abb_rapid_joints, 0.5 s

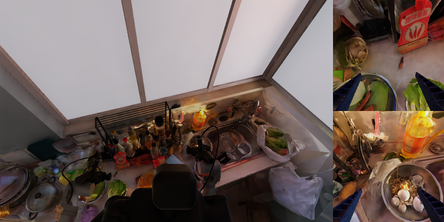R joints -11 -7 -7 -138 -13 86 -93, 444 -219 202, 81 12 -57, 14 -99 -1, 103. L joints 44 55 37 -133 66 57 92, 264 442 156, 57 -2 -82, -14 -99 -7, 103. Camera -50 6 1248, 62 -1 -79, -1 -100 1
T_ROB_R: MoveAbsJ [-10.9,-6.6,-6.6,-137.5,-13.4,86.0,-92.7], vmax, fine, tool0;
T_ROB_R: g_MoveTo 103.4;
T_ROB_L: MoveAbsJ [43.8,55.5,37.4,-133.3,65.7,56.9,91.9], vmax, fine, tool0;
T_ROB_L: g_MoveTo 103.4;

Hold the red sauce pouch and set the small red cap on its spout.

T_ROB_L: MoveAbsJ [43.0,55.8,22.4,-137.0,37.3,45.8,67.8], vmax, fine, tool0;
